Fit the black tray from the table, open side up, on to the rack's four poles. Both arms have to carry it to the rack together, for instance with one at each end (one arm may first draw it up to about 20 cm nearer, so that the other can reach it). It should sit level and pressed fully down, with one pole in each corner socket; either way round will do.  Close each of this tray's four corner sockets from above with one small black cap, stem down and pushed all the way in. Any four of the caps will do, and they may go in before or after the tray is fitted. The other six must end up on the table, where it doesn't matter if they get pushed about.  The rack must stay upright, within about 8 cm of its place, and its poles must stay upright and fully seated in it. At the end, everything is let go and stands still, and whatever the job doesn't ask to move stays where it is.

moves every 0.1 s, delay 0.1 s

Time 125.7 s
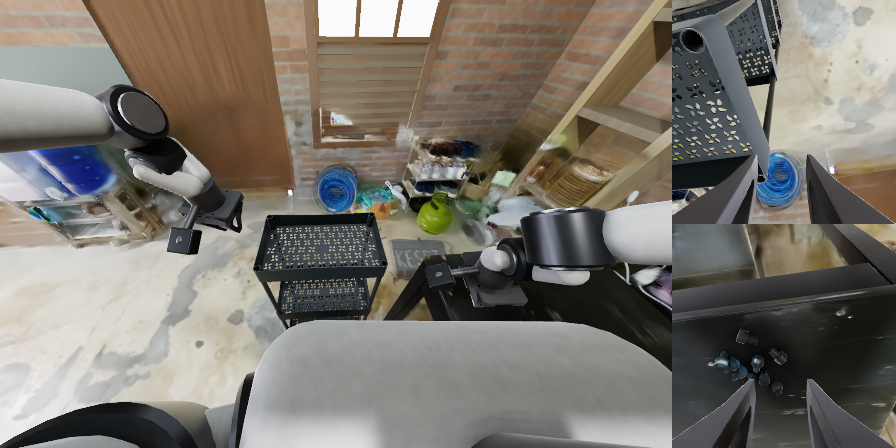C546 R575606297519598500505499600031e600495251 L439588330504599517401501516030e420501254

R506507494499502500500 L494496501500501500500
R508509495 L494495502501502500500
R510511494 L494495502
R512510497e510511494 L493495502500502500500
R510510497501501500500e511513493 L493495502
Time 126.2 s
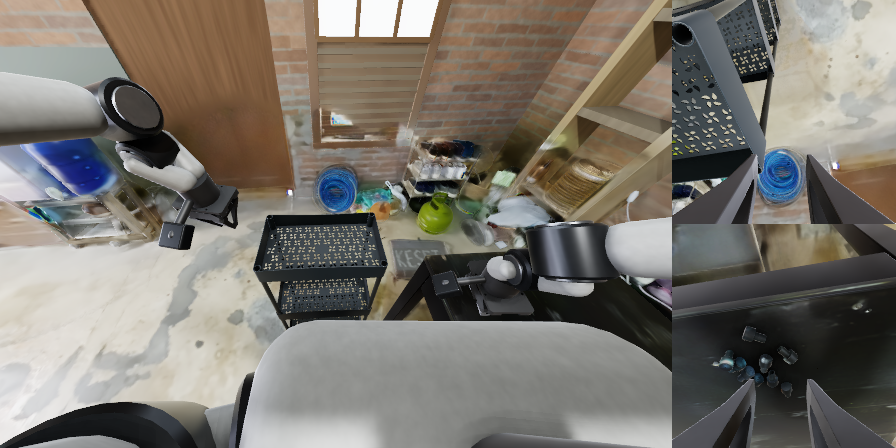C546 R580610295520598499506500600031e603498250 L437586331504598517402501519030e420501254

R509511493 L493495502500502500500
R508511492499502500500 L494496501
R507507497 L495497501
R509508497 L494497501500501500500
R509509497501501500500e507510494 L494495502501502500500
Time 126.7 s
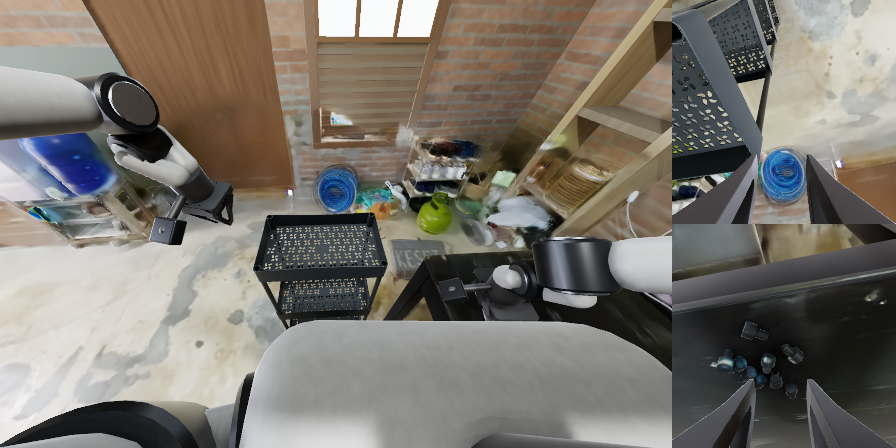C546 R584614293520598498509501600031e606502248 L435584332505598517402501522030e420501254

R510511496e509512493 L493495502
R509510494499503500500 L493495501500501500500
R509510492 L493495501500502500500
R510509497 L493495501
R513509498501502499500 L493496501500501500500
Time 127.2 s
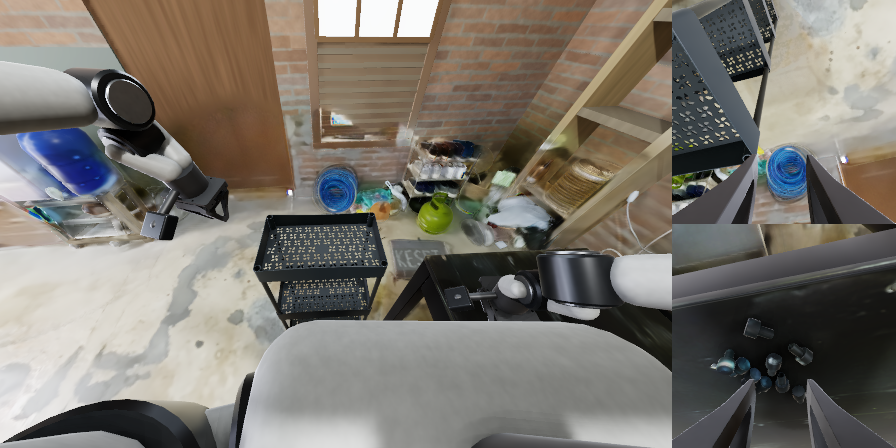C546 R589619291521598496511501599031e608505247 L433582333505598518403501526030e420501254

R507508498e506508494 L493497501
R507508496e506509493 L494496501500501500500
R506509492500502501500 L494495501500502500500
R509511491 L493495502
R510511495500502500500 L493496501500501500500
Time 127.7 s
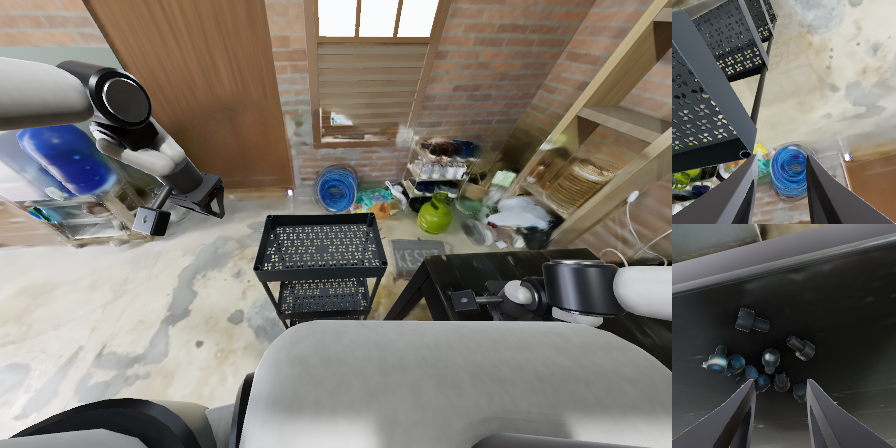C546 R593623290521598497513500599031e610508246 L431580334506598518404500529030e419501254

R511510495 L493496501500502500500
R508510496500502500500 L494496501
R508509498 L493496501501501500500
R507508498500501500500e505507498 L494496501e495505498
R503504501e504506496 L496497501e494505499
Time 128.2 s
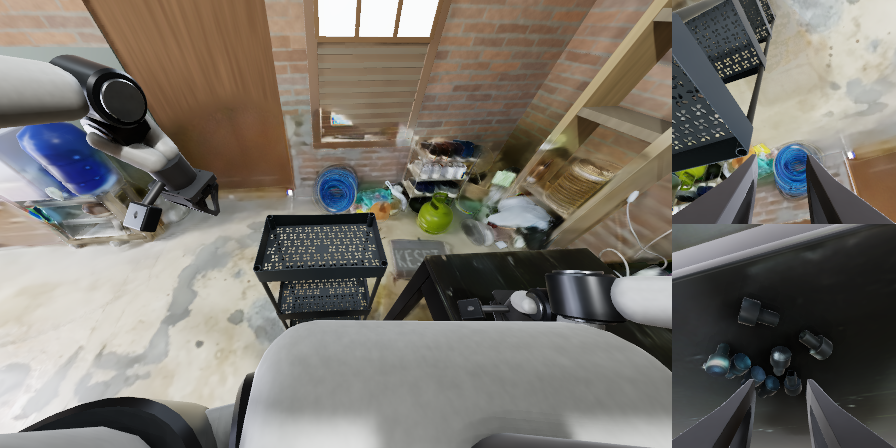C546 R599628289523597497516499599031e611510247 L428578336506598520405500531030e419502254

R502505493499502500500 L497501497499501500500
R502506491499503500500 L496503496
R504505496500503499500 L496498499499501500500
R505504499 L496497500
R507503501501502499500 L497497500500502500500
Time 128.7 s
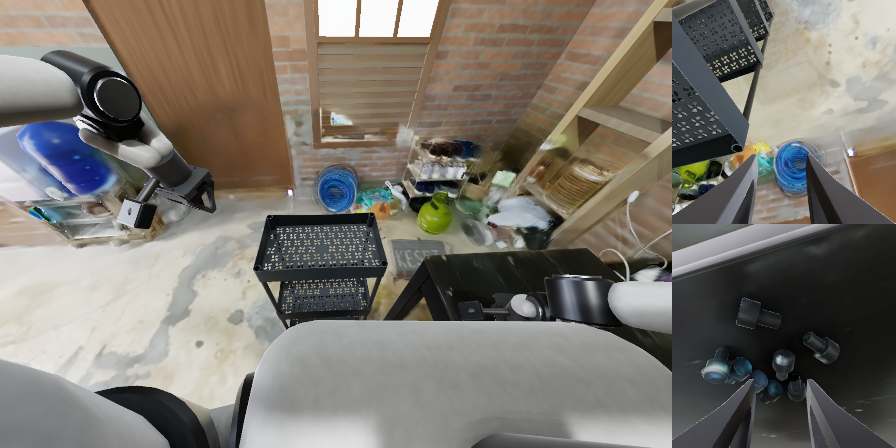C546 R600630286522597494519501598031e612512247 L427578336507598519406500533030e418503254

R505503501 L496497500
R504503501501502499500 L497497501
R504503500 L497497501
R503503501 L497498501e495505499
R504503501501502499500 L497498501501501500500e494506499
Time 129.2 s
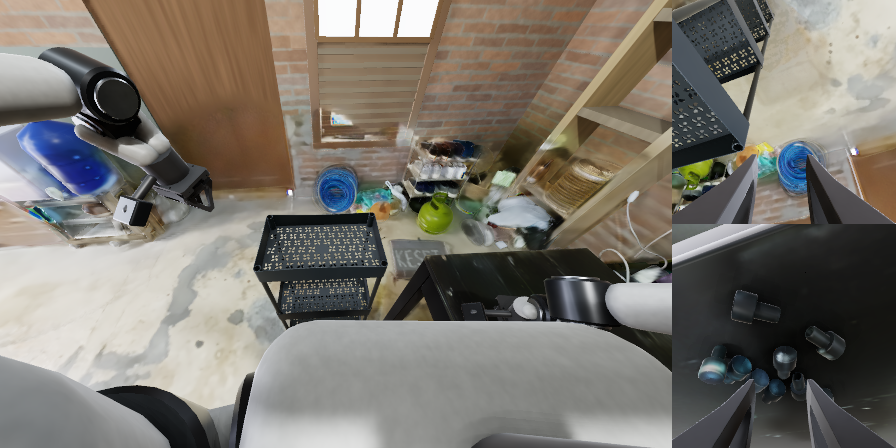C546 R602632286523597494522501598031e612512248 L426576337507598520406500534030e418503254

R504503502 L496502497
R504503502 L496504496
R504503501501501499500 L497499499
R503503501 L497497500500501500500
R503502501501501499500 L497497500
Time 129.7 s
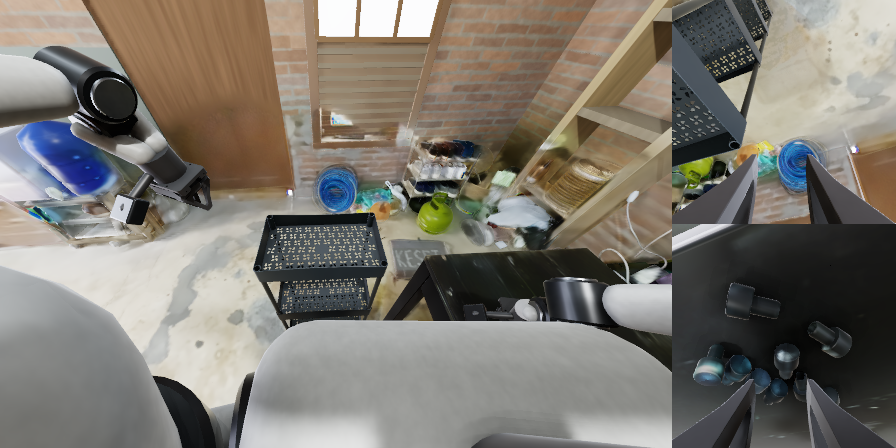C545 R603631285524597493525501597031e611510249 L424573339507598520407499536030e415502256

R504502501501502499500 L498499498
R503502502 L498503496
R502501502 L498501497
R501500502 L499501497
R501499503 L499500497
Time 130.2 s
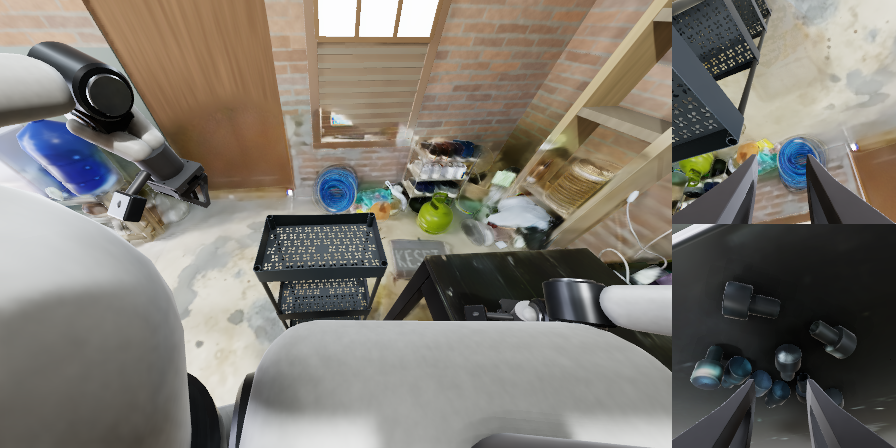C545 R604632285524597493527501596031e611511250 L424572339508598520407500537030e413503256

R501499503 L500500498
R501499503
hold
hold
hold
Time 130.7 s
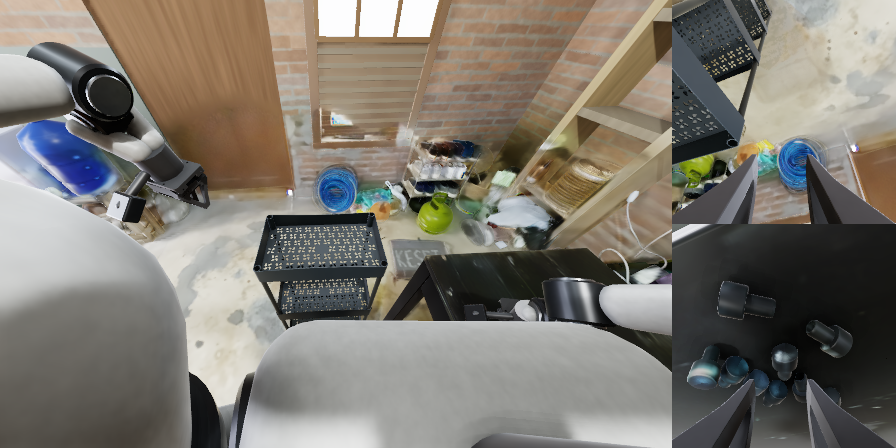C545 R604632286524597493527500596031e611512251 L424573338507598519407500537030e413503256

hold
R501508500
R501514499
R500515497
R498513497
R499510499
R499508499
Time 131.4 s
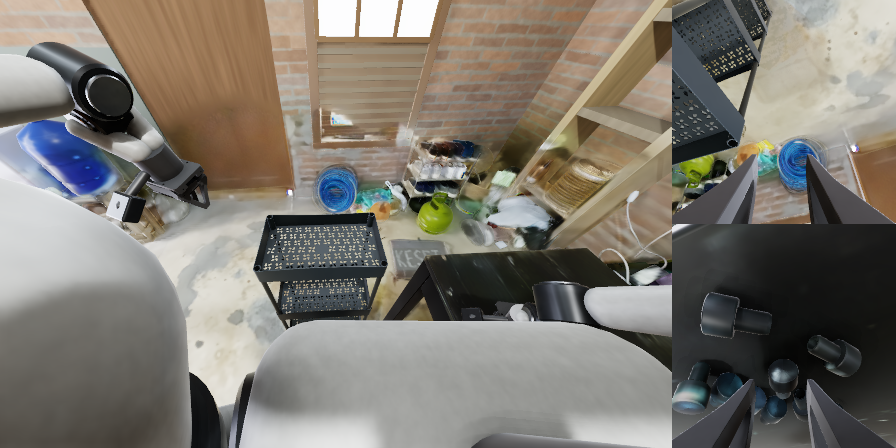C545 R605637286525597494527499596031e612515255 L424573338507598519407500537030e413503256

R499507499
R499506500
R498506499
R498507499
R498506500
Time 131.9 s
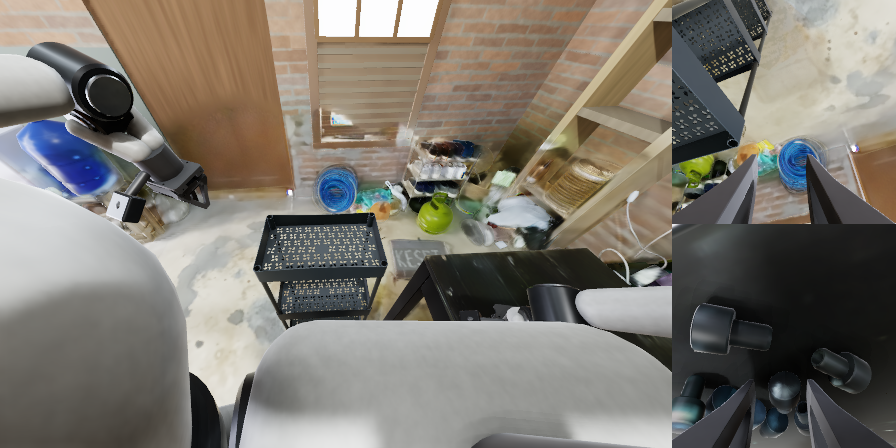C545 R605640285525596493527499596031e612517257 L424573338507598519407500537030e413503256

R498503500
R498501500
hold
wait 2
R499500500500500501468
R499500500500501501468
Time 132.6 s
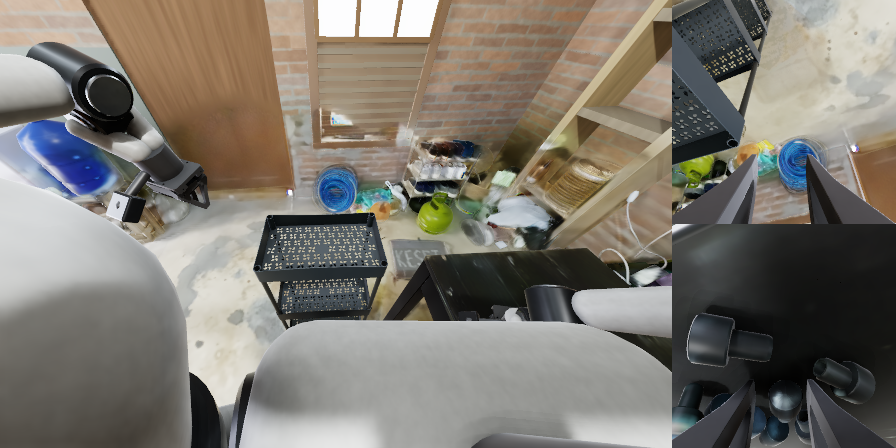C545 R605641285525597494527500596019e612518258 L424573338507598519407500537030e413503256

R500500500500501500481
R500500500500500500481
R500500499500500500481
R499485500
R498470500
